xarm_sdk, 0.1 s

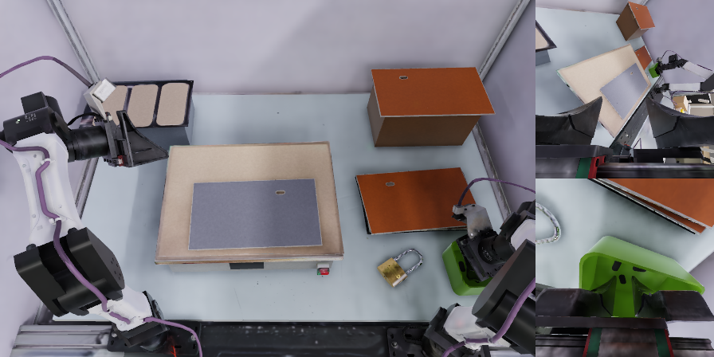R 171 -428 20, 23 10 -97, 43 -90 1, 30. L 297 291 300, 51 -78 -35, -50 -61 62, 85. Camera -169 34 937, 54 3 -84, 4 -100 -2
right.set_servo_cartesian([170.8, -427.9, 19.8, 179.6, -14.9, 25.6])
right.set_gripper_position(297)
left.set_servo_cartesian([296.9, 291.5, 300.1, 119.7, -44.4, 11.6])
left.set_gripper_position(845)

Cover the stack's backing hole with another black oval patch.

right.set_servo_cartesian([167.1, -424.9, 16.6, 180.4, -14.5, 25.9])
right.set_gripper_position(290)
left.set_servo_cartesian([297.0, 291.4, 300.2, 119.6, -44.4, 11.7])
left.set_gripper_position(850)
